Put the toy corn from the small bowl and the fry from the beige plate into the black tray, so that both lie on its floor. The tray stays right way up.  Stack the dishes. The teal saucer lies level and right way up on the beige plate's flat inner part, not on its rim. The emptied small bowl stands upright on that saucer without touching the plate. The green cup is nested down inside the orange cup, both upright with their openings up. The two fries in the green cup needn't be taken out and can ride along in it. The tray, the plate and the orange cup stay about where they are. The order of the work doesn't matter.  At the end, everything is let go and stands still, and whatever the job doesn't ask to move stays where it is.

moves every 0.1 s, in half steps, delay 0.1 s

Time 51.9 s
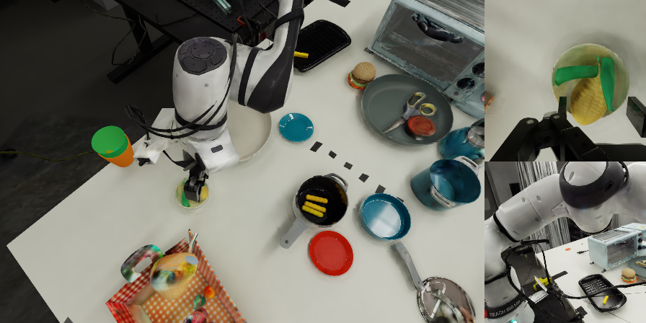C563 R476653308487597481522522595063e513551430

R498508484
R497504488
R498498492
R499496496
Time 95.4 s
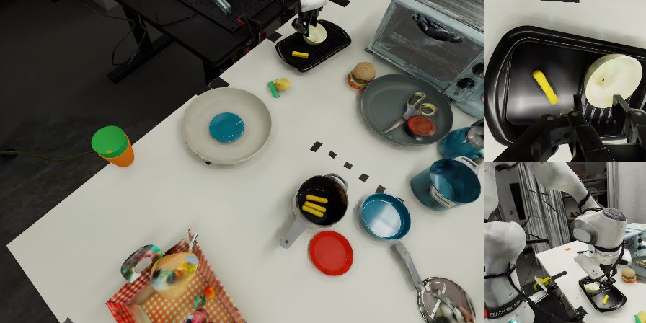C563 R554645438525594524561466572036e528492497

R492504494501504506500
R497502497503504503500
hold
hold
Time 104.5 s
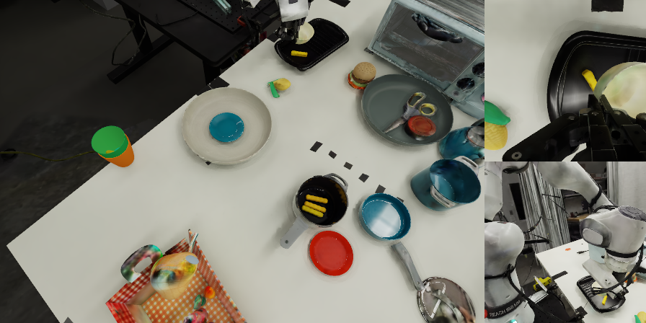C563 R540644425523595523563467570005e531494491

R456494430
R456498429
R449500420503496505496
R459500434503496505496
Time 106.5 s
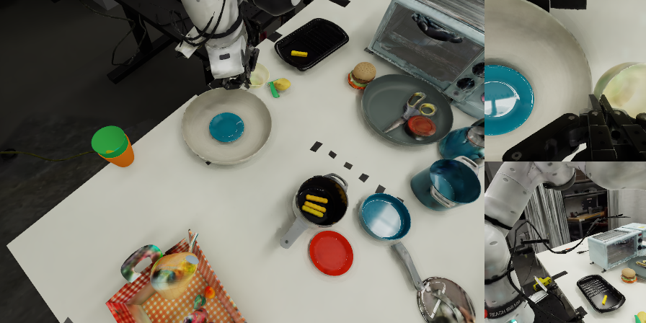C563 R504642378525595521564468570005e532515456

R457508432505496505496
R456510429505496505496
R450512422505496505496
R461510435505496505496
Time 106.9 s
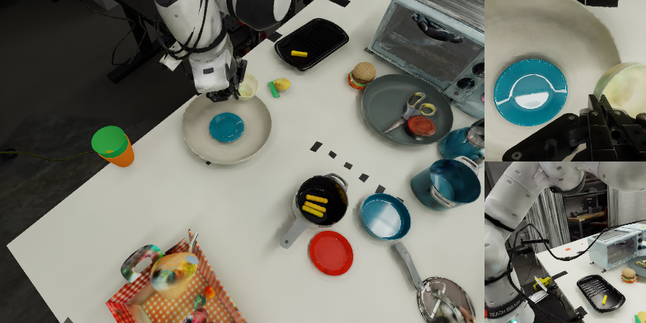C563 R496642369524595521564468570005e528520449

R457516434507496504496
R459520432507494504496
R460522429507494504496
R464532439507496504496
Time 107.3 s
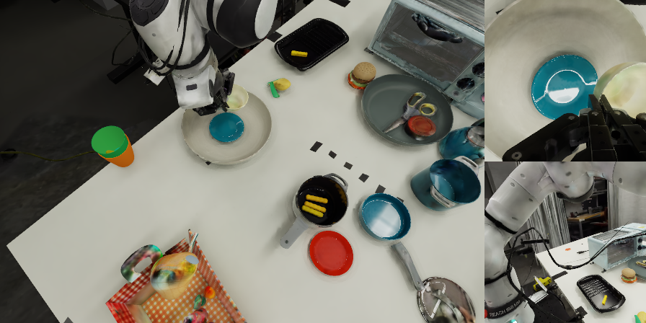C563 R489643360524595521564468570005e523527442

R471538449507496504496
R482538461507496504496
R495538472505496503496
R506534482505498503496
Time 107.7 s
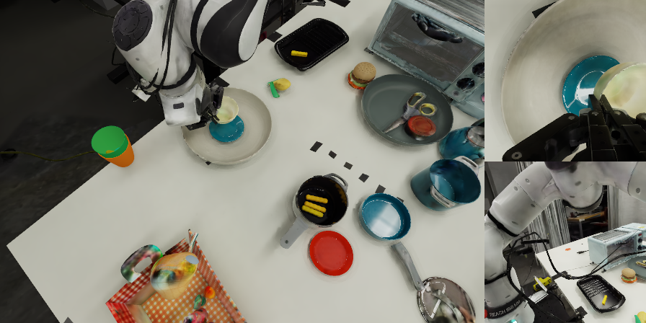C563 R483648353524595522563468570005e518533436

R511530487
R514524488
R513522486
R513522486
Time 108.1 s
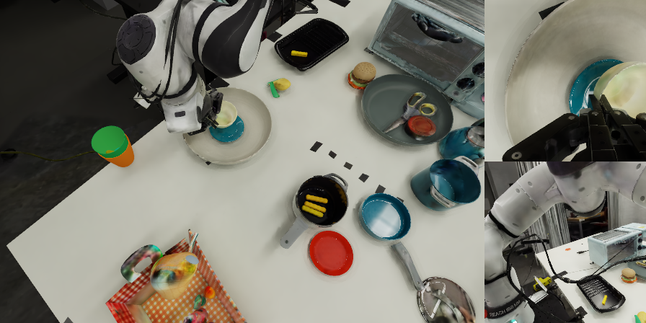C563 R483651353523595523563467571005e517537435

R513520486
R513520485
R513520485
R512518483
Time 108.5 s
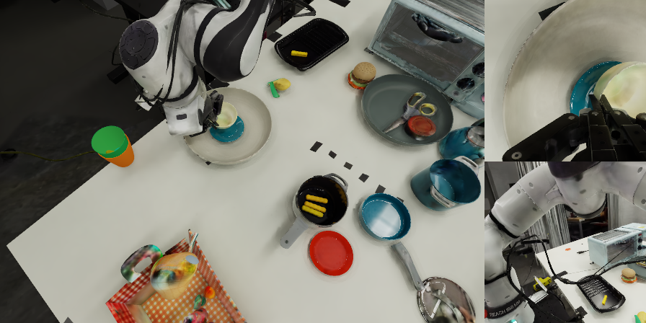C563 R483653354522594524562467571005e517538434

R512514483
R512512483
R512510483
R512510483
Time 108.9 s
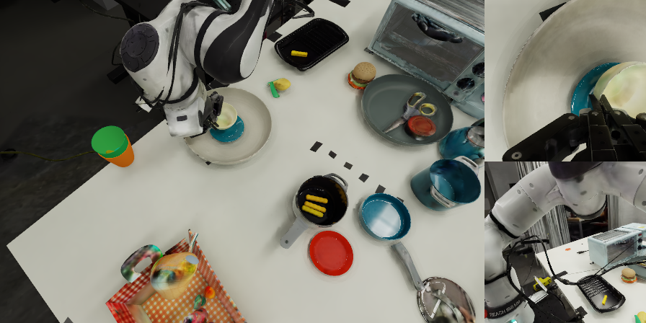C563 R483654354522594525562467571005e517538434

R512510483
R511510485
R505508488
R502504493
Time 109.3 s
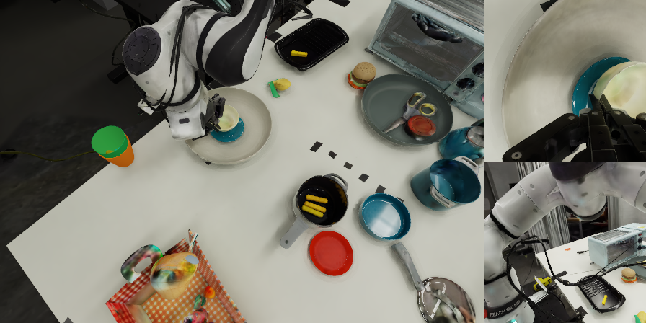C563 R484655352523594524562467571005e517539434

R501502496
hold
hold
hold
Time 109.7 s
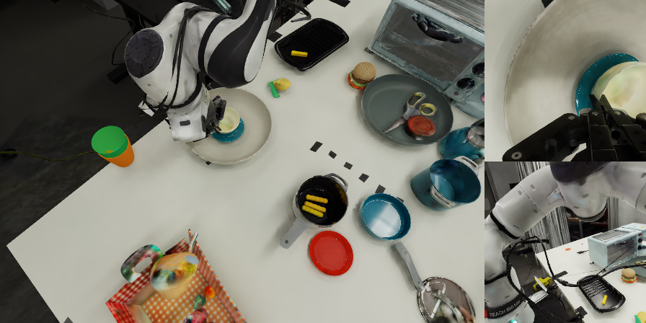C563 R484655351523594524563467570005e517540434

hold
R502500500497500497496
R503500497494500493496
R505500497491500490496
R508500498490498486496
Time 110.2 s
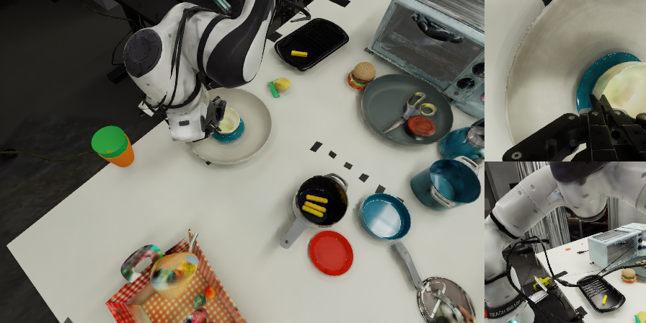C563 R484655351524594523564467570005e516540433

R508500500490496486496
R507500504490494486496
R508500506493494489496
R508500508494494491496
